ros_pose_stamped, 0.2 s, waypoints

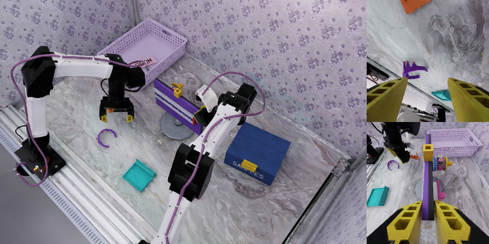R 443 -89 177, -1 78 -62, 100 0 -1, 18. L 268 173 68, -28 -8 -96, 75 -64 -16, 70. Camera -68 -481 1057, 42 38 -82, 67 -74 -1
right_pose: {position: {x: 0.4432, y: -0.0892, z: 0.1768}, orientation: {x: -0.638, y: -0.635, z: -0.305, w: 0.311}}
right_gripper: {position: 0.0181}
left_pose: {position: {x: 0.2685, y: 0.1732, z: 0.0677}, orientation: {x: -0.894, y: -0.424, z: 0.146, w: 0.022}}
left_gripper: {position: 0.0703}

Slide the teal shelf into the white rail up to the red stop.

right_pose: {position: {x: 0.4440, y: -0.0889, z: 0.1772}, orientation: {x: -0.639, y: -0.634, z: -0.307, w: 0.309}}
right_gripper: {position: 0.0177}
left_pose: {position: {x: 0.2186, y: 0.0710, z: 0.0784}, orientation: {x: -0.953, y: -0.273, z: -0.089, w: 0.100}}
left_gripper: {position: 0.0528}
